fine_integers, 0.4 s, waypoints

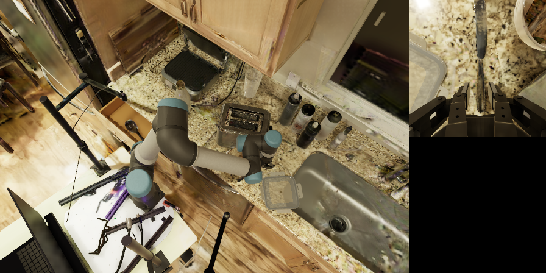R 509 -360 59, 0 0 -100, 29 96 0, 28. Camera -110 -497 1435, 35 30 -89, 65 -76 0
50879,-36026,5949,4533,31050,8,2785

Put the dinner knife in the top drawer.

51057,-35836,2164,4473,31080,32,2785
